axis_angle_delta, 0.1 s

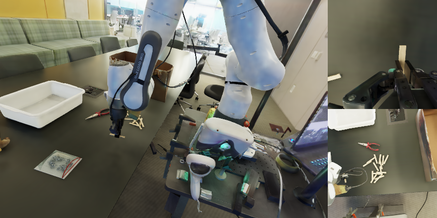R 443 172 76, 0 0 -100, -27 96 0, 9. Camera 89 662 599, 25 -82 -51, -91 -38 16

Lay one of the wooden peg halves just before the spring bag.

position: 0.1 3.8 -0.4; rotation: -0.01 0.07 -1.00 7.7; gripper: 0.0
